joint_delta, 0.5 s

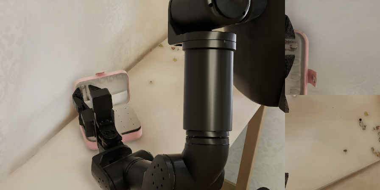R joints 36 -8 -4 -158 -5 83 7, 263 -229 92, 53 9 -84, 15 -99 -1, 92. L joints 30 22 2 -92 23 -31 -14, 398 299 115, 97 -23 -2, -23 -97 1, 25. Camera -561 733 964, 64 -42 -64, -55 -84 0

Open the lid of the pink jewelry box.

L489497497511494497500494
